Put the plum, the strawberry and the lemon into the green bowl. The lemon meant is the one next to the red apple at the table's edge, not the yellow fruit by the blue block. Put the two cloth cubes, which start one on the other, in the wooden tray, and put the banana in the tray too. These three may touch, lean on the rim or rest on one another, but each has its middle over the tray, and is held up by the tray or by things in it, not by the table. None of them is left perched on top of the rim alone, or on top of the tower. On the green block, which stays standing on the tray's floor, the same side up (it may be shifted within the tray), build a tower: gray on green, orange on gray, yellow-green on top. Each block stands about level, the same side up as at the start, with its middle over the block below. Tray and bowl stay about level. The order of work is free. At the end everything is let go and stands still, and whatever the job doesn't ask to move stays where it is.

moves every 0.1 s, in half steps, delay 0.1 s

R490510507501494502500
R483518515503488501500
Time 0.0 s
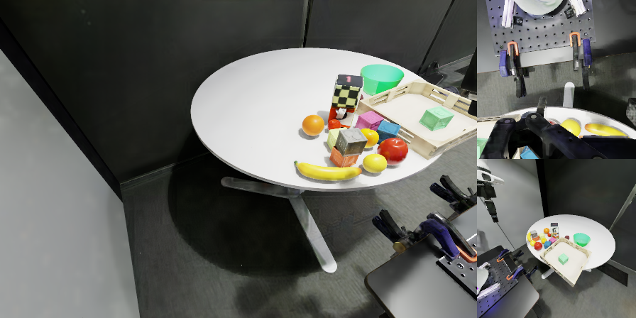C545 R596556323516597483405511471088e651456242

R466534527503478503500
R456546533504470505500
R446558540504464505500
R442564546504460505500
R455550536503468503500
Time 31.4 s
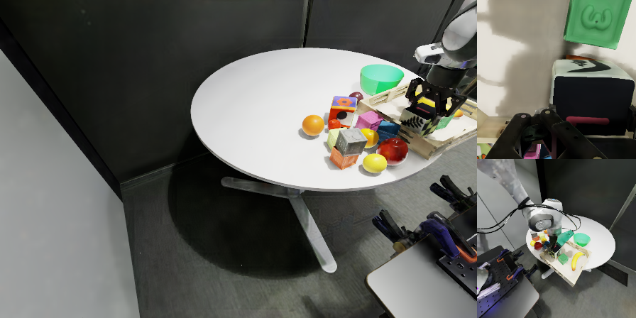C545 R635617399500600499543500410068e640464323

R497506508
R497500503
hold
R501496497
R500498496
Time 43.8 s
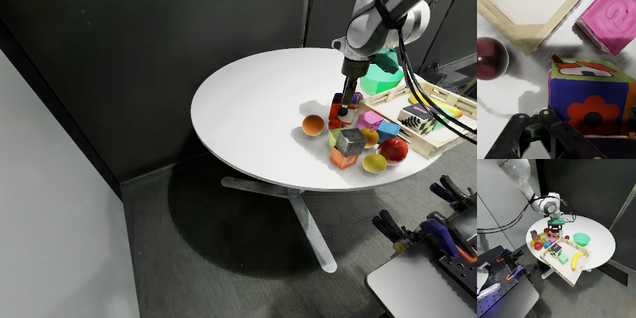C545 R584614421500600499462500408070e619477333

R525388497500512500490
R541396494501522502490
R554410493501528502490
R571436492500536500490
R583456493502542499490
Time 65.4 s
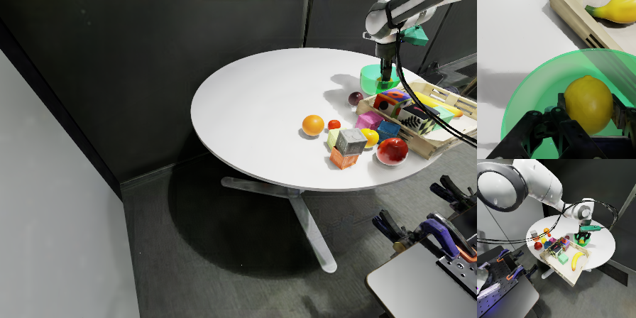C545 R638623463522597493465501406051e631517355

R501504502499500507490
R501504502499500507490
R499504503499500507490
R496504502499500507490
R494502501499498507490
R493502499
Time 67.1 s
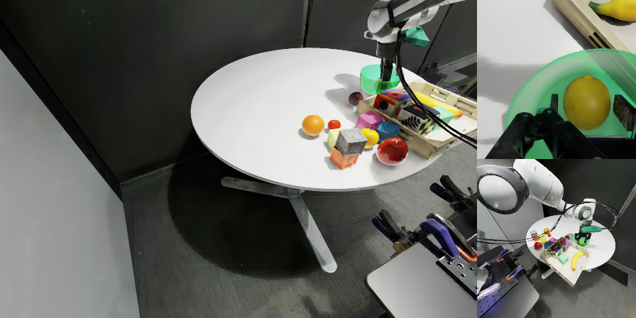C545 R638623463519598493465500406065e632517355

R501470497
R498446496
R497424495500504500500
R489408485502514499500
R478400477503524501500
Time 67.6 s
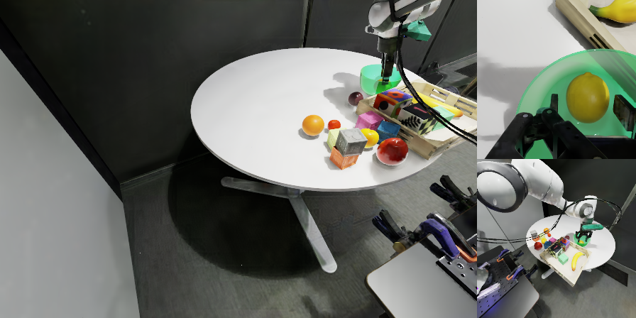C545 R638616465519598494464501407065e632514354

R468414464505534502513
R461432454505540502513
R458454447504544500510
R460468446506546499500
R463480449508546498500
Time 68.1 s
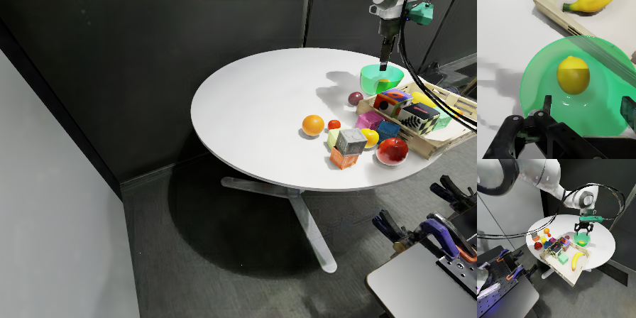C545 R630604462515599494444503418078e630504351

R468486453510548498500
R470490454512548497500
R473492455512548497500
R472494453512548497500
R472496453511548495500
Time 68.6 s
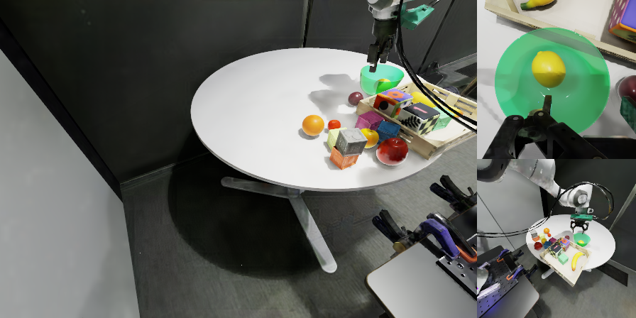C545 R622604458513599496423507437078e626498348

R470498454513548494500
R471500456513546494500
R471502456513546494500
R473502455512548492500
R473504455512548492500
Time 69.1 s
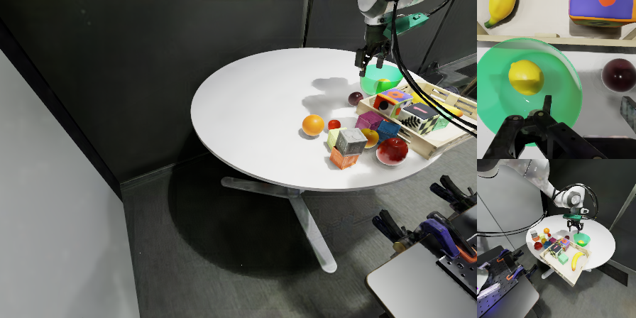C545 R614606454515599498409513462078e621494346

R472504458512548492500
R475504459510544493500
R479504464510540493500
R485502467508534494500
R496498473507524497500
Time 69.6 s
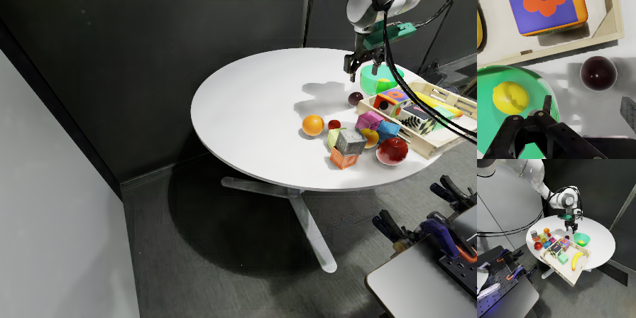C545 R607609449518598498403518486078e616493344

R500496476507520497500
R501498478505520497500
R498498477505520496500
R494498477505520496500
R493500475506520495500
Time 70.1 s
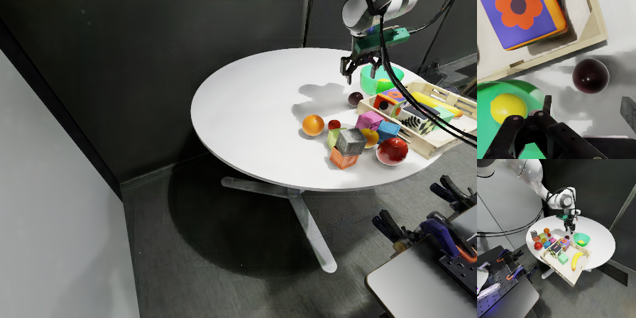C545 R605610448519598498402519497078e613493343

R496500478505516496500
R502498481503510497500
R507496486504508498500
R511496486504506498500
R512496488
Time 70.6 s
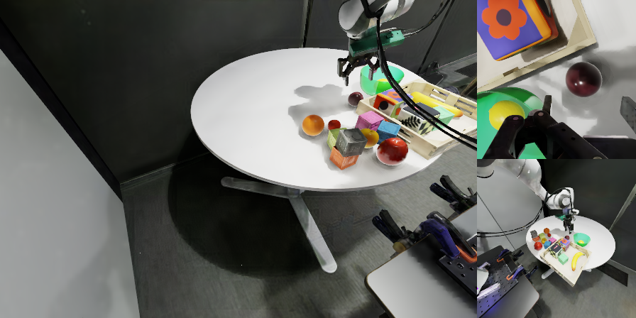C545 R604610447520598498402520503078e612493342

R509496487
R507494486
R503494488
R500492491
R499494494
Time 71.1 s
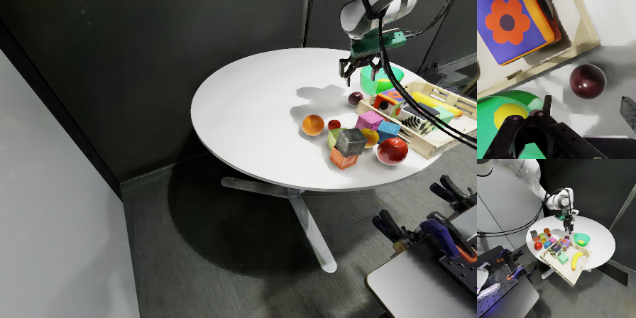C545 R605610445521598499402521505078e611491341

hold
hold
R501504502
R500504504
R500504504
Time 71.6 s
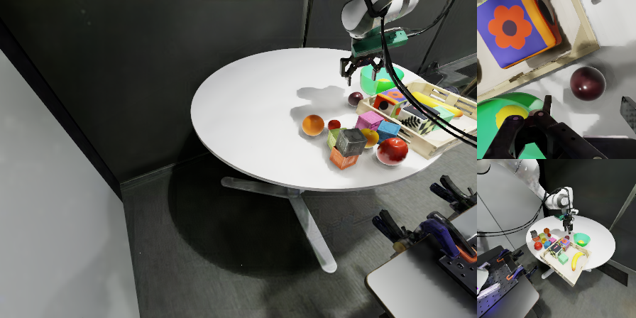C545 R605610444521598499402521505078e611491341

R500504504
R500502504
R500502504
R500502504
R500502504
R500524504
R502544504
R502560504
R502566504
R500560504
R499548507
R496532511
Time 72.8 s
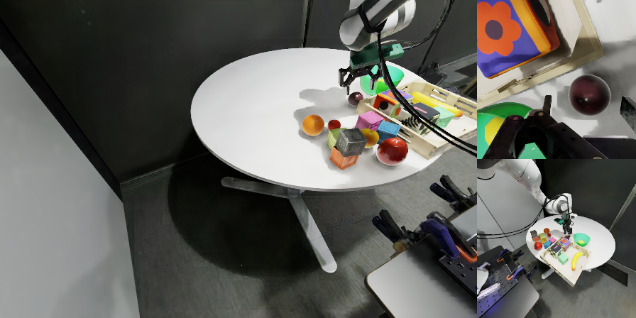C545 R606620443522598499402522504078e610494343

R496524511
R494520511
R494522511
R493524510
R495526509
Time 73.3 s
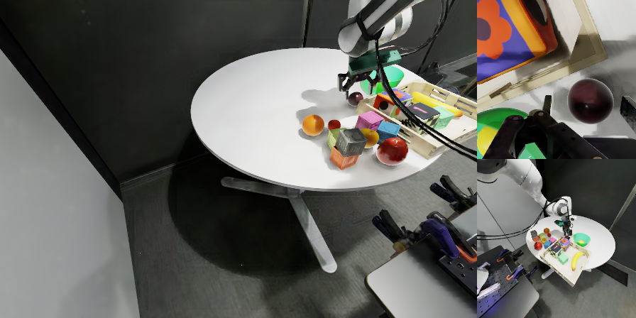C545 R606623444522598499403522504078e610497344

R495524509
R495518509
R493512510
R493508510
R493506508
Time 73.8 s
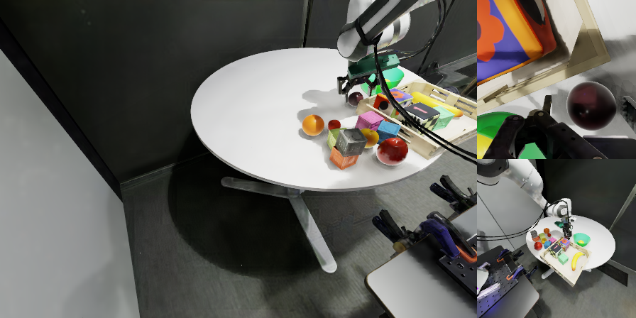C545 R606626444522598499403522504078e610499344

R493506508
R493506508
R494506505
R497504503
hold
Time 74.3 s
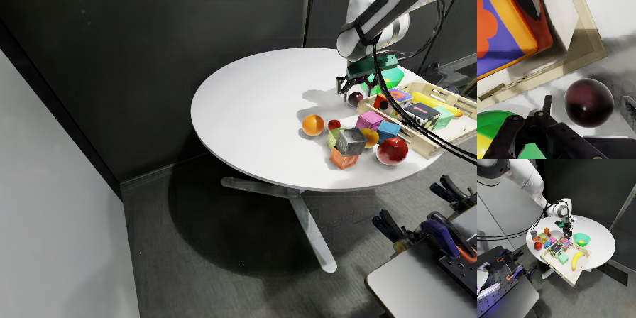C545 R605626445521598500402521505078e610499345

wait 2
R498498496
R500498496
R500498496
R500498496
R501498497
hold
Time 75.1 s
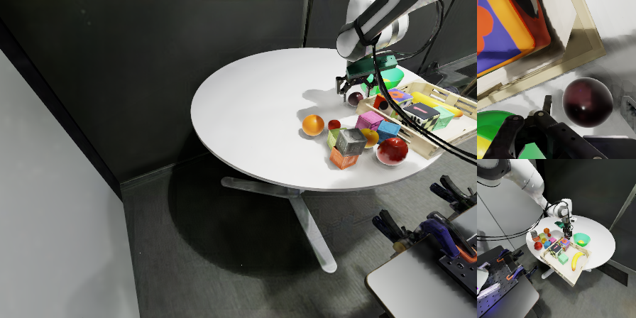C545 R605627445521598499402521505078e610500345

hold
hold
R502498499499500498460
R502498499499500498460
R500498500500500500460
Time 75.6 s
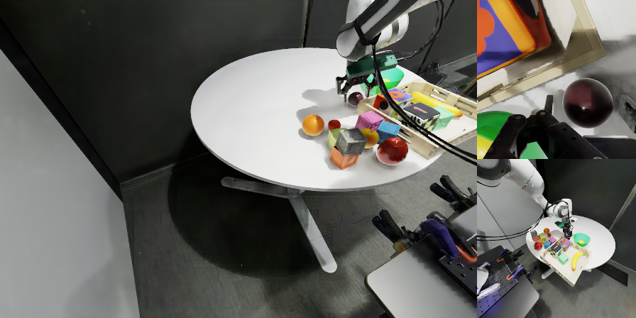C545 R605626445521598499402521505065e610500345

R500500500500500500460
R500500500500500500460
R502500499500500500460
R502486499500500500460
R500472500500500500460
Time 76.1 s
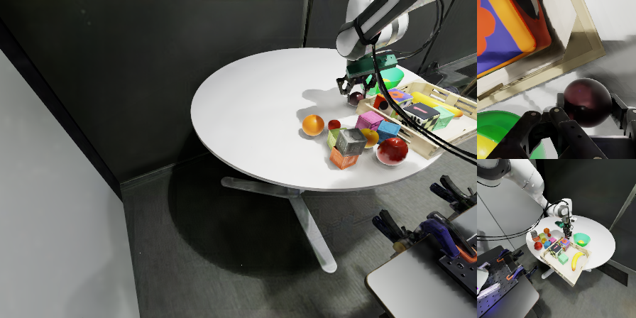C545 R605626445521598499402521505053e611499345

R502448499
R501426497
R509400500498510501490
R514386502495518503490
R522396505493528503490
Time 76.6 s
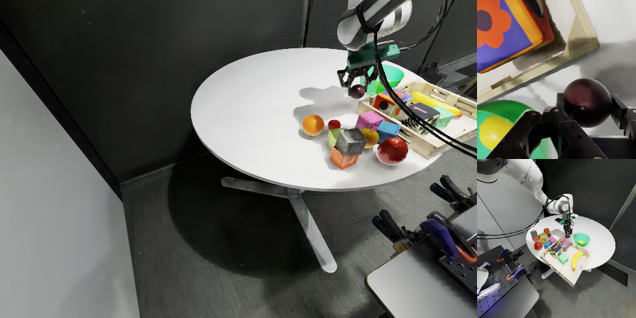C545 R605615446521598497403521509053e612496344

R522412510490536507490
R525440515491540509490
R526458519492542510490
R525474521492542510490
R523484527493542510490
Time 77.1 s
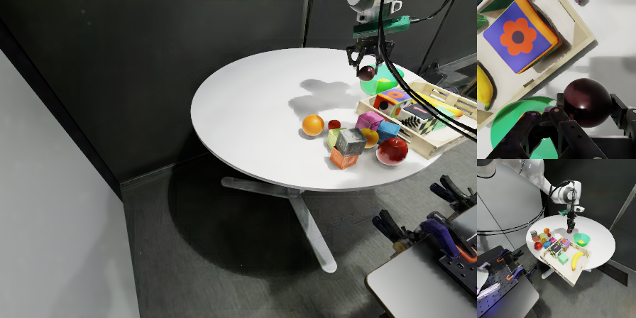C545 R609601447513598487407517531053e616494344

R520492530493540510490
R519498531493540510490
R517500532494542511490
R518502534494542511490
R518504534497542512490
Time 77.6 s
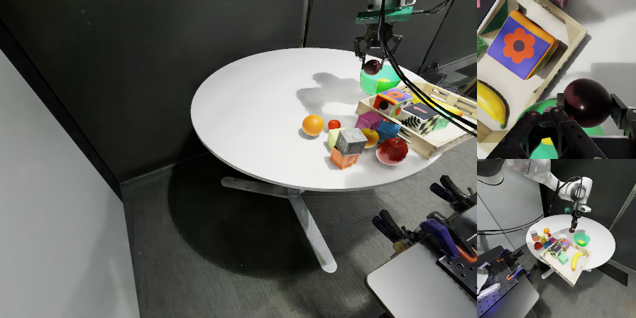C545 R613598450503598479417514554053e621500348

R518504534497542512490
R517506532498542514490
R514506531498542514490
R516508530498542514490
R516510530498542514490
